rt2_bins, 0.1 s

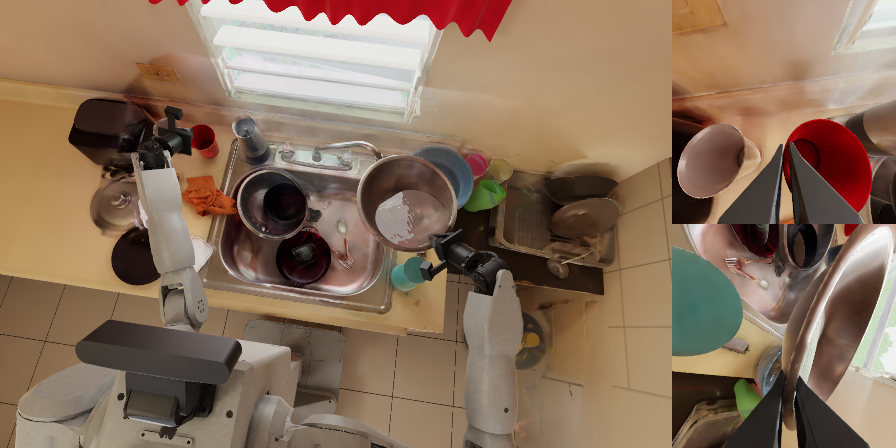R 467 -424 369, 52 50 -70, 55 43 72, 9. L 736 357 284, 77 -6 -64, -13 -99 -6, 7. Camera 198 -197 1304, 28 4 -96, 14 -99 0

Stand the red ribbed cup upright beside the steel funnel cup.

0 128 128 128 128 128 128 255 131 129 124 126 130 131 255
